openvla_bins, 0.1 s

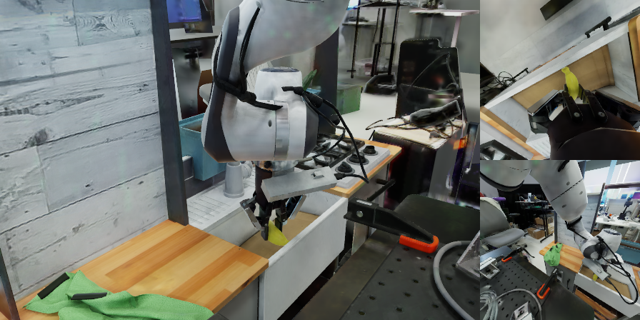R 66 150 853, 0 89 46, -92 18 -34, 25. Camera 434, 0 -93 -38

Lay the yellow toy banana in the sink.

128 132 130 128 129 128 0
